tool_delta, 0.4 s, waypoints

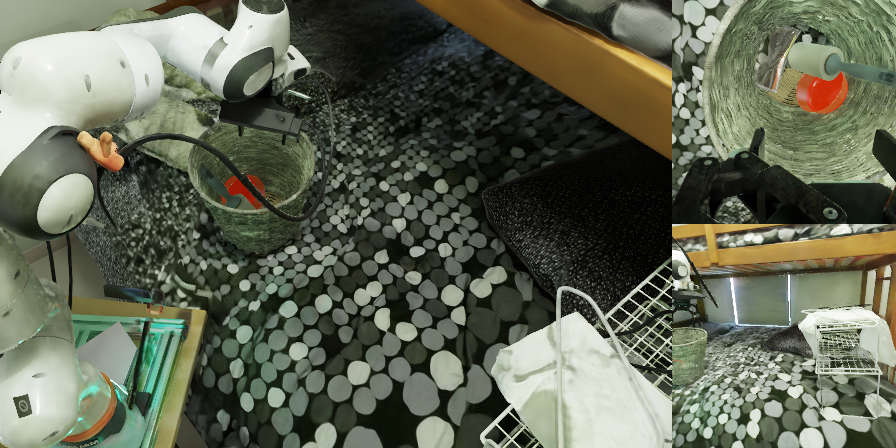R -156 778 852, -12 98 16, -98 -14 14, 87. Camera 1134, 0 78 62, 100 0 0

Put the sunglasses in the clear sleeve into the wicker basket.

R503498502501500501501
